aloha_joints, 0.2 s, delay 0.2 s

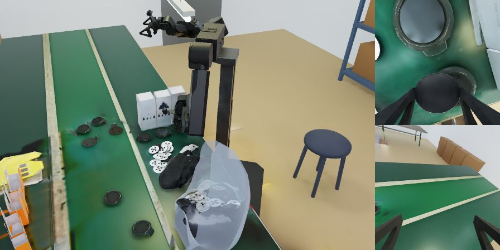R joints -63 46 59 -129 -19 -48 81, 581 -202 530, 96 0 -29, 9 -95 30, 99. L joints -2 -27 -68 117 15 82 -76, 264 131 62, 12 0 -99, 19 -98 3, 61. Torso joints 20. Base. Camera -202 1735 1205, 20 -80 -56, -97 -25 0
[-0.031, -0.475, -1.194, 2.035, 0.263, 1.425, -1.332, 0.61, -1.101, 0.794, 1.035, -2.251, -0.335, -0.845, 1.408, 0.99, 0.020, 0.000, 0.000, 0.000]

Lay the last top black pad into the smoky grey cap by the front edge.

[-0.055, -0.399, -1.191, 1.991, 0.086, 1.420, -1.455, 0.58, -1.101, 0.794, 1.035, -2.251, -0.335, -0.845, 1.408, 0.99, 0.020, 0.000, 0.000, 0.000]
